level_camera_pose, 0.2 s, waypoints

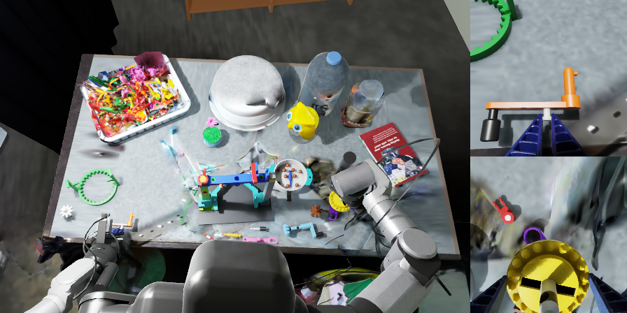R 396 1217 381, 19 97 15, 65 -1 -76, 82. L -372 1274 282, 7 70 71, 100 -3 -6, 11. Camera 1326, 2 91 40, 100 -2 0
R599804345519597515565499424082 L407819320507570571600497494011

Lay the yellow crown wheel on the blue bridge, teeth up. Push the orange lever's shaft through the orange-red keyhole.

R599794346519597515565499424067 L407819320507570571600497493000
